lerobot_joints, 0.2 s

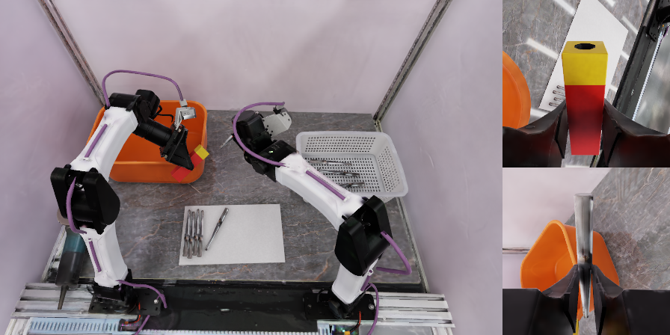R joints 40 102 90 -19 33 71, 436 -10 264, 90 7 -43, -30 -61 -73, 14. L joints -7 115 113 -84 53 40, 347 139 216, -7 -80 -60, -73 -37 58, 32. Camera -119 -44 913, 55 0 -84, 2 -100 1
{"right_j1.pos": 39.7, "right_j2.pos": 101.6, "right_j3.pos": 90.4, "right_j4.pos": -19.3, "right_j5.pos": 33.1, "right_j6.pos": 71.0, "right_grip.pos": 16, "left_j1.pos": -7.2, "left_j2.pos": 114.7, "left_j3.pos": 112.5, "left_j4.pos": -83.9, "left_j5.pos": 52.8, "left_j6.pos": 39.8, "left_grip.pos": 38}

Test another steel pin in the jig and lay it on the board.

{"right_j1.pos": 42.6, "right_j2.pos": 103.3, "right_j3.pos": 91.4, "right_j4.pos": -15.3, "right_j5.pos": 36.1, "right_j6.pos": 75.1, "right_grip.pos": 0, "left_j1.pos": -7.2, "left_j2.pos": 114.7, "left_j3.pos": 112.5, "left_j4.pos": -83.9, "left_j5.pos": 52.8, "left_j6.pos": 39.8, "left_grip.pos": 0}
